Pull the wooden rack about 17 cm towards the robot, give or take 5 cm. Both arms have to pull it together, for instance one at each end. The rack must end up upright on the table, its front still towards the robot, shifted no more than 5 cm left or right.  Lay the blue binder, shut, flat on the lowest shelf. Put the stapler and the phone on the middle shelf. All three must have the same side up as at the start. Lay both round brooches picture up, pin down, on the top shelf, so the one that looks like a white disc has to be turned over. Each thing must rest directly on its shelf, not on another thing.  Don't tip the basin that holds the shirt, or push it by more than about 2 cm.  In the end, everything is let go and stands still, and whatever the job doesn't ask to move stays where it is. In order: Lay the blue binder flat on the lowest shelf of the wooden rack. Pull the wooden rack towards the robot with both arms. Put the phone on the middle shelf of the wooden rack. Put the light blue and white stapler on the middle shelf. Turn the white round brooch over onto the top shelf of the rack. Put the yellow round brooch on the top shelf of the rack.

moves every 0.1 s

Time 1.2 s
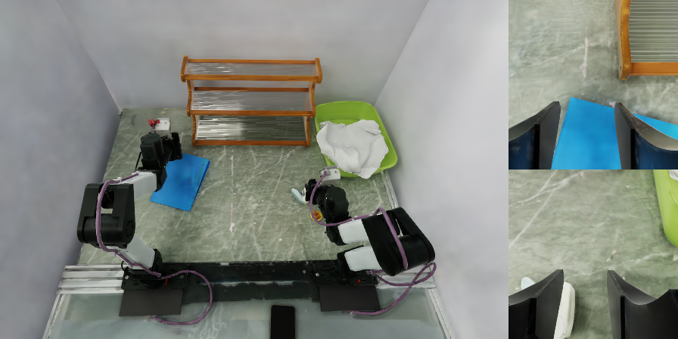C559 R558725375482528594598504517040 L430709411502534594600498499051

R455486501503480508500 L522466534505500501500
R455482505504480508500 L522466533505499501500
R452476513506479509500 L522464533505499501500
R449469519508478510500 L522464531506498500500
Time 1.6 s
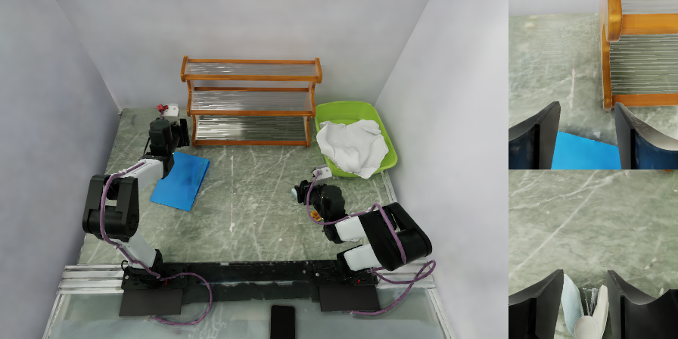C559 R548725375465529589594508534040 L437700420503529596600500497051

R450467522509479510500 L520465530505498500500
R449467524510479509500 L516468526505497500500
R449467525511478509500 L513471523504497500500
R449468526511478509500 L510474519504497500500
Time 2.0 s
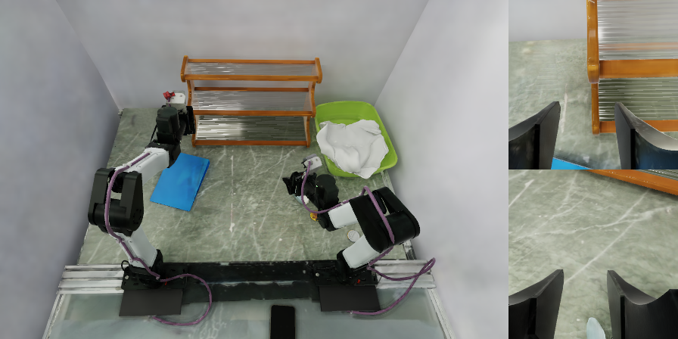C559 R537721382449523583586512550040 L442692427501525597600501498051

R449469527511478509500 L507480514503498499500
R449470528511478508500 L505486509503498499500
R448471528511478508500 L503490505
R461475518510483506500 L503491505
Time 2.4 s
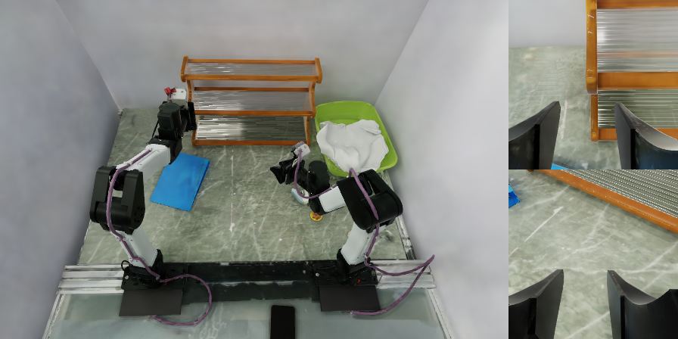C559 R525717392434515574575514564040 L442690429500525597600501500051

R461479516509483506500 L504491505
R459482516509482506500 L505491505
R452483523510480506500 L504491504
R449487523510478506500 L503492503
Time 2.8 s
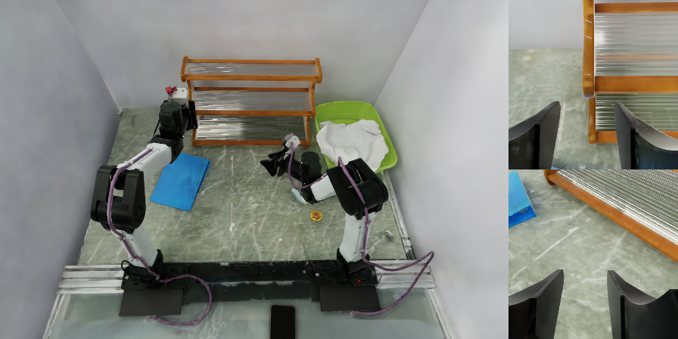C559 R515716399424510564565513575040 L443689430500524597600501500051

R448490519510477505500 L501494502
R450491515510478505500 L500497501
R449495511509477505500
R449499508509477505500
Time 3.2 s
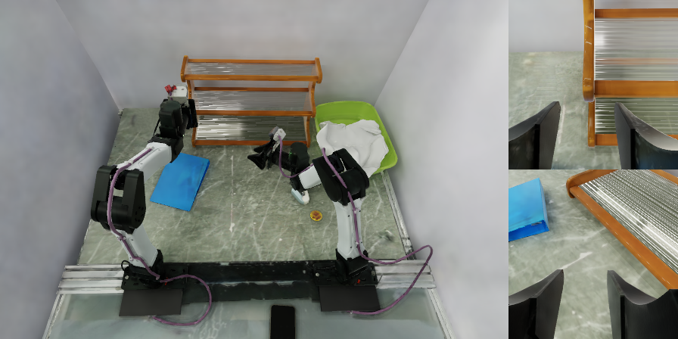C559 R502718406413504550550510586040 L443688430499523597600500501051

R450501506509477504500
R452504502508478504500
R456504497507479503500
R461503495506481503500
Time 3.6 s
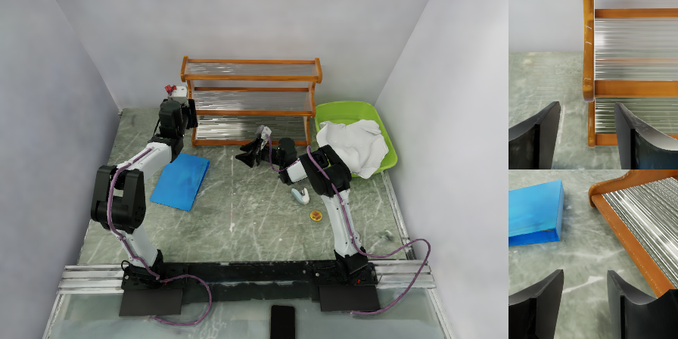C559 R489723409406499533533506594040 L443688430499523597600500501051

R466502494505484503500
R475499495504488503500
R479498495504490502500
R481497495503491502500
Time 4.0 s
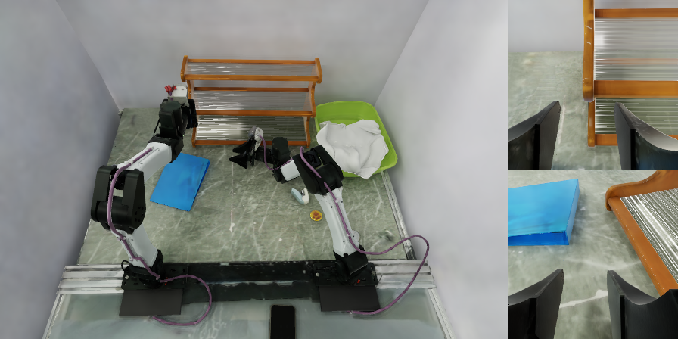C559 R483725408403498523523505597040 L443688430499523597600500501051

R481496496504491502500
R481498496503492502500
R483500495502492502500
R484501496502493501500
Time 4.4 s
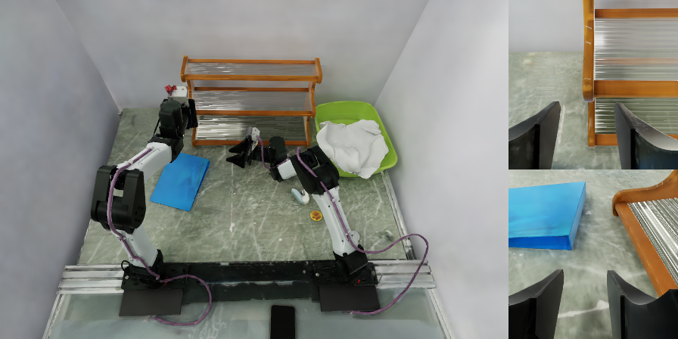C559 R480726408402497518518503598040 L443688430499523597600500501051

R484500496502493501500
R485498496502494502500
R488497496501495501500
R490497496500496501500
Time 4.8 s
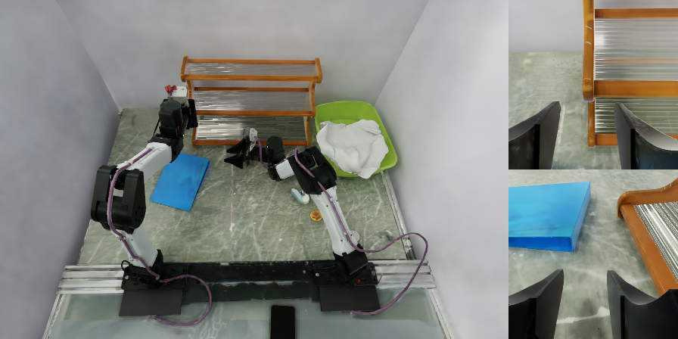C559 R478727408401496515515502599040 L443688430499523597600500501051

R492496496500497501500
R492495497
R492495498
R493496498
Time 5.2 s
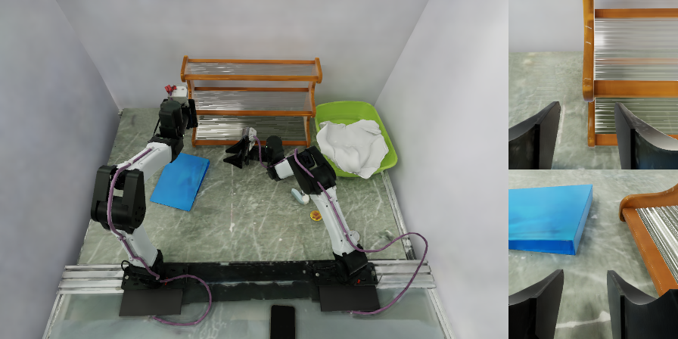C559 R477726408401495513513501599040 L443688430499523597600500501051

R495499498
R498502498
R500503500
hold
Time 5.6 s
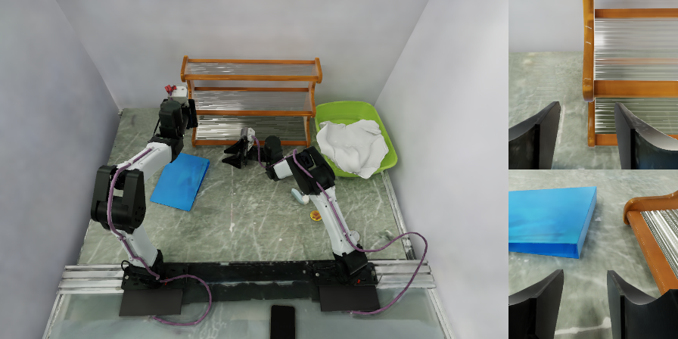C559 R476726407401495512512502599040 L443688430499523597600500501051

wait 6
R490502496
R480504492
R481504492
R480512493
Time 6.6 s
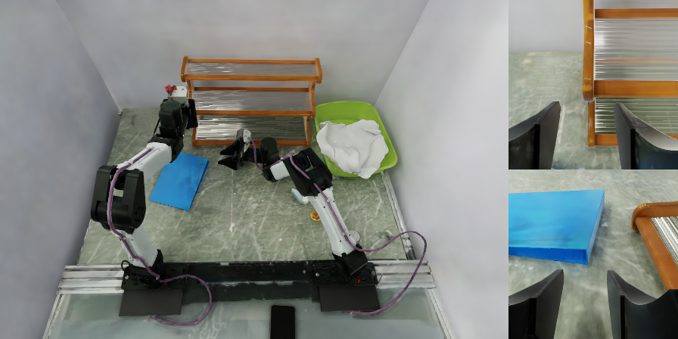C559 R471726404401494510510502600040 L443688430499523597600500501051

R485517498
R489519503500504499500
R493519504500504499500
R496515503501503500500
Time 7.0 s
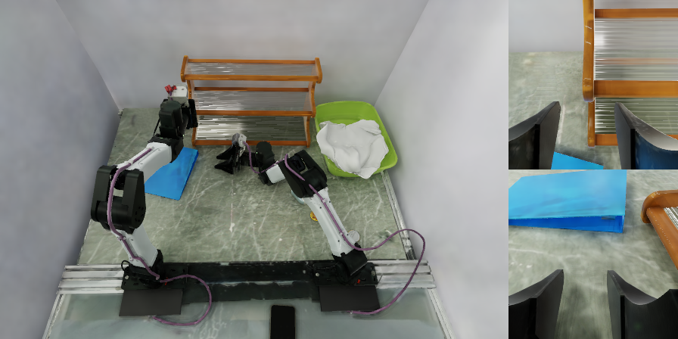C559 R468732404401496510510504599040 L443688430499523597600500501051

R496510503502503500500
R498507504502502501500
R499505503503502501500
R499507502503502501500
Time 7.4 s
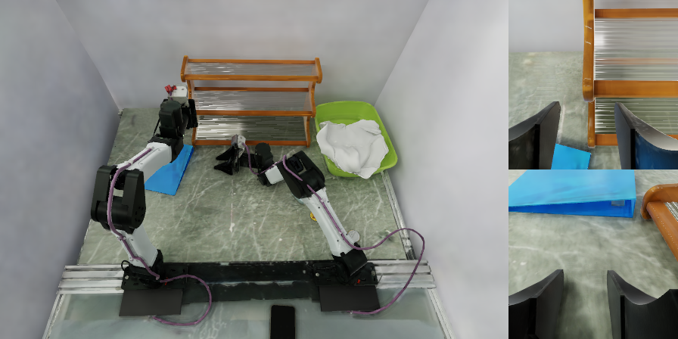C559 R467734404401495511511503599040 L443688430499523597600500501051

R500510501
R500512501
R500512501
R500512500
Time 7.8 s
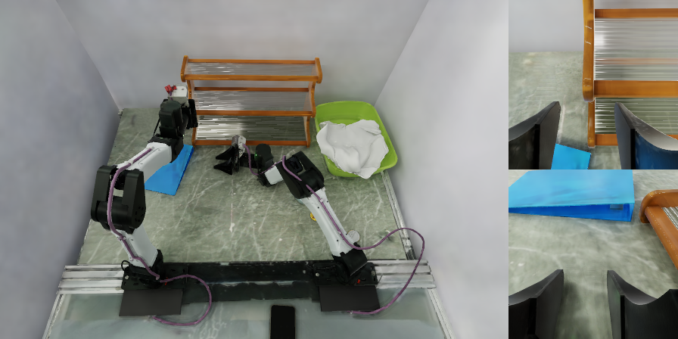C559 R467734405401493511511500599040 L443688430499523597600500501051

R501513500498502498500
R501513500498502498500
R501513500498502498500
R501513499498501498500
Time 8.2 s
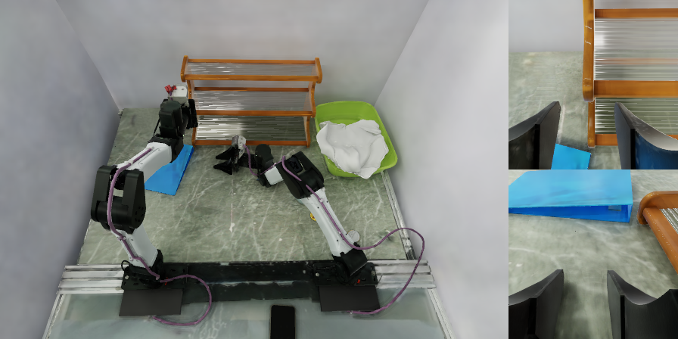C559 R467734405401492511512499599040 L443688430499523597600500501051

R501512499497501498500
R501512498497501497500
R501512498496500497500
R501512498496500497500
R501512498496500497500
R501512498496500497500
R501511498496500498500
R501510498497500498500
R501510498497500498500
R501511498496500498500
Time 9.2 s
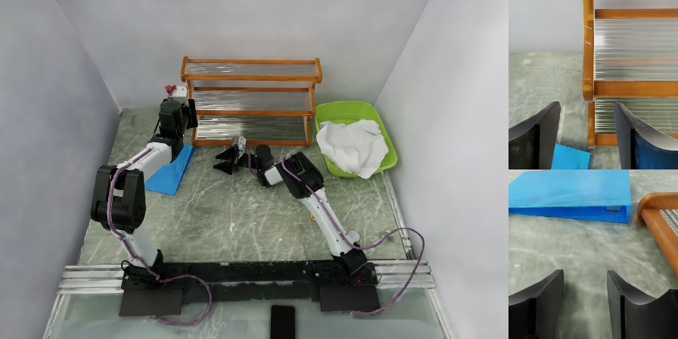C559 R467734405401492512512498599040 L443688430499523597600500501051

R501511498496500497500 L489506497495502501537
R501511498496500497500 L479512494491504502537
R501511498496500497500 L467521493486507504527
R501510498497500498500 L459526494482509506500
